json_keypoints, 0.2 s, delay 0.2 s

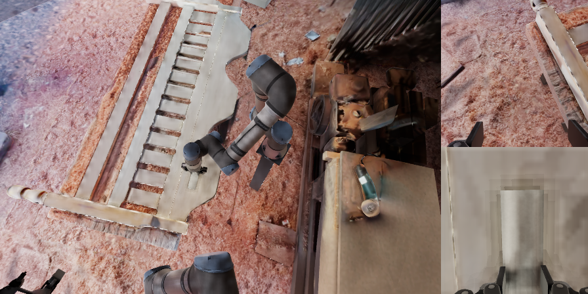R 295 -103 143, 4 1 -100, -93 -38 -4, 39. L 372 572 489, 47 -1 -88, 1 -100 2, 87. Camera -63 185 1407, 23 -36 -90, -84 -55 0
{"right": {"points": [290.5, -104.2, 262.9, 322.4, -91.7, 144.2, 267.9, -113.9, 141.8]}, "left": {"points": [316.5, 573.0, 594.8, 373.0, 518.0, 489.6, 372.0, 625.4, 487.8]}}

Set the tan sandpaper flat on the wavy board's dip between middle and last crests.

{"right": {"points": [291.7, -104.2, 248.1, 309.1, -97.8, 128.7, 283.2, -108.4, 127.6]}}
